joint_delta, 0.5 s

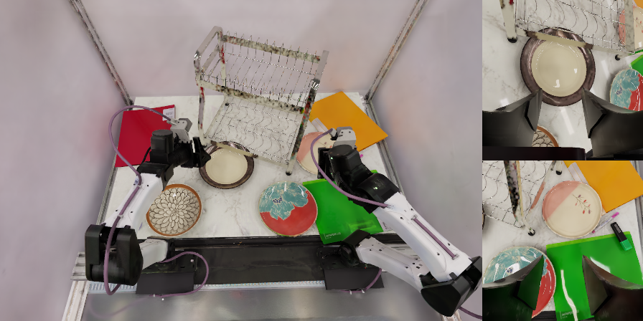R joints 32 49 50 -40 31 16, 247 -235 227, 84 -6 -54, -1 -100 9, 54. L joints -8 67 44 -11 23 -10, 324 190 173, 69 -48 -53, -33 -87 36, 55. Camera -185 47 970, 52 0 -85, -2 -100 -1

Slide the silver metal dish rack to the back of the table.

R672648429670758726499 L517574475702451602499
